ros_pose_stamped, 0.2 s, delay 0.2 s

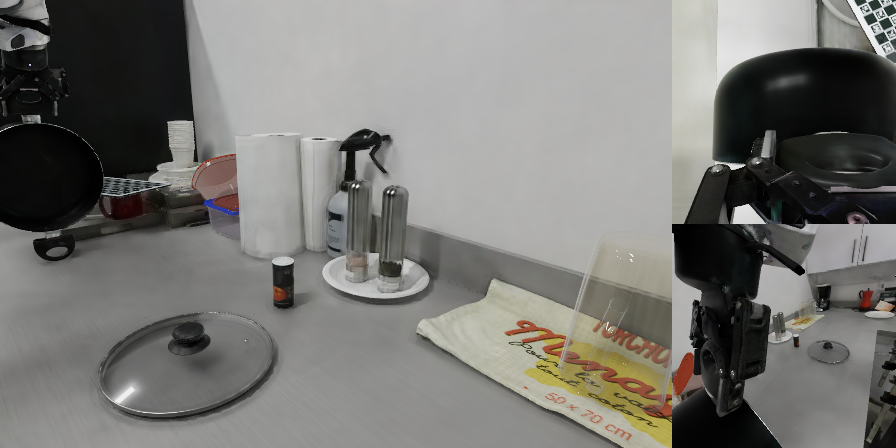R 453 519 329, 0 45 -89, 100 -1 -1, 84. Camera 268 -605 399, 67 68 -31, 71 -70 2
pose: {position: {x: 0.4535, y: 0.5187, z: 0.3288}, orientation: {x: -0.693, y: -0.682, z: -0.163, w: 0.165}}
gripper: {position: 0.0843}

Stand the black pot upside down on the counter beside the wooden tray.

pose: {position: {x: 0.4444, y: 0.4362, z: 0.3150}, orientation: {x: -0.670, y: -0.664, z: -0.234, w: 0.236}}
gripper: {position: 0.0437}
